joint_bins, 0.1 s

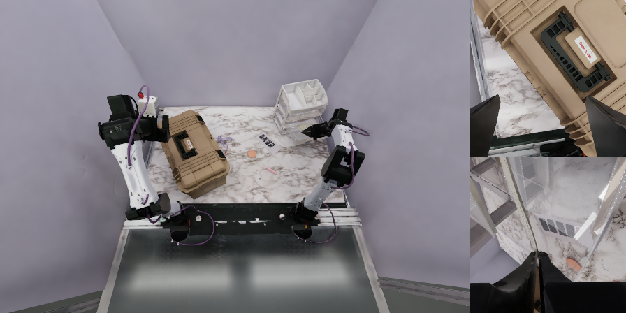R joints -23 107 87 -40 -28 59, 443 -377 150, 59 27 -77, -75 -17 -63, 3. L joints 17 80 118 -85 19 19, 269 339 371, 70 -12 -71, -17 -99 0, 86. Camera -173 42 953, 49 -2 -87, -2 -100 1

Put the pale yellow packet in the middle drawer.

128 130 129 130 128 128 0 128 128 128 128 128 128 255
